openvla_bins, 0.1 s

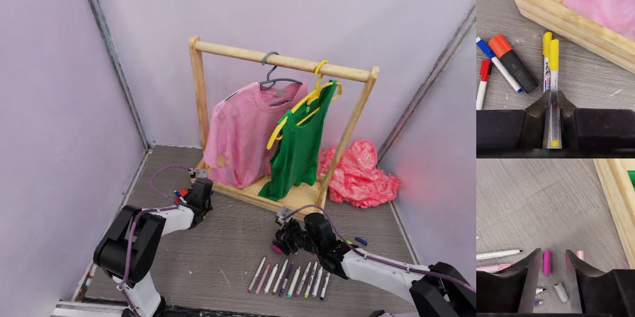R 137 275 828, -67 -3 75, 60 -62 51, 32. L -141 171 953, -7 -15 99, 100 -7 6, 9. Camera 864, 1 -69 -73

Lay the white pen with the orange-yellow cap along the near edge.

128 128 128 128 128 128 91 135 133 122 126 129 136 0
